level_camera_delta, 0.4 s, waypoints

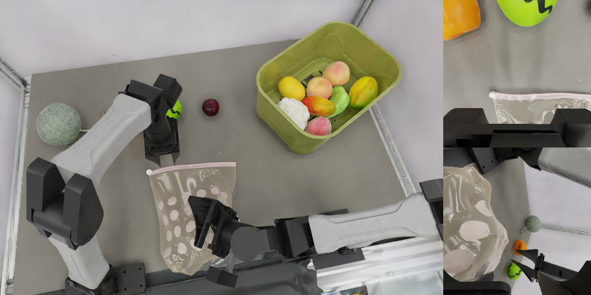R -45 671 132, -86 43 29, -40 -90 14, 73. L -144 731 258, -1 100 -2, 99 1 14, 36. Camera 826, 1 92 38, 100 -1 0

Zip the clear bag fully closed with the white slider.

R509521499499500493501 L468520511502501500501
